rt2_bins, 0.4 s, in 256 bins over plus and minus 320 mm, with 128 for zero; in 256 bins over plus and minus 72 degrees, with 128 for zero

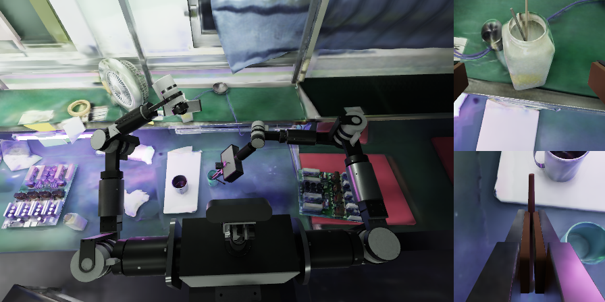R 372 75 201, -10 62 -78, 100 8 -6, 2. L 593 196 439, 70 10 -70, 14 -99 0, 74. Camera -179 34 1245, 55 -1 -83, -4 -100 -1

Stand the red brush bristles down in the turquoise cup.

0 156 138 124 156 125 122 255 128 128 128 128 128 128 1
